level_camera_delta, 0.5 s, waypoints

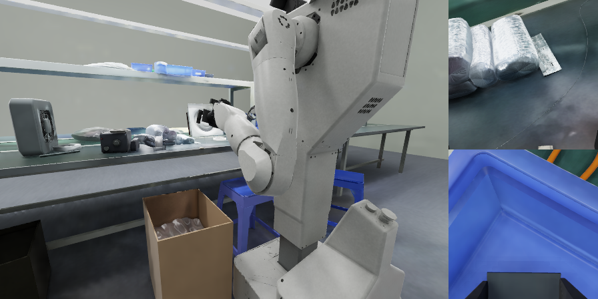R 130 161 1568, -55 79 28, 51 5 86, 43. L -102 61 1014, -47 35 81, 88 30 38, 90. Camera 206, 0 20 98, 100 0 0

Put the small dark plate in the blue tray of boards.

R501511508501501501487 L500500500500500500499
